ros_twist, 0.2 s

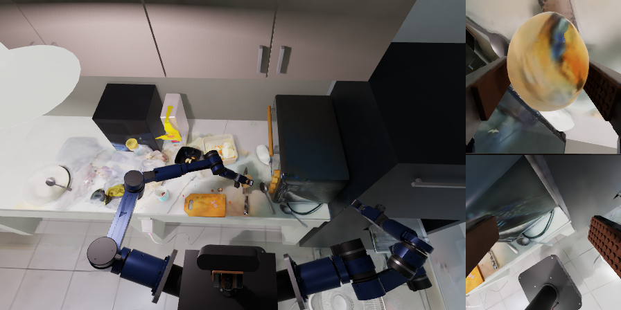R 236 -506 400, 56 -1 -83, -51 -79 -34, 75. L 492 -69 78, 24 -43 -87, 47 84 -28, 58. Camera -99 -22 1343, 52 3 -86, 4 -100 -1

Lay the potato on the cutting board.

right_twist: {linear: {x: 0.000, y: 0.000, z: 0.000}, angular: {x: 0.00, y: 0.00, z: 0.00}}
right_gripper: {position: 0.075}
left_twist: {linear: {x: -0.116, y: 0.247, z: 0.005}, angular: {x: 0.00, y: 0.00, z: 0.00}}
left_gripper: {position: 0.017}
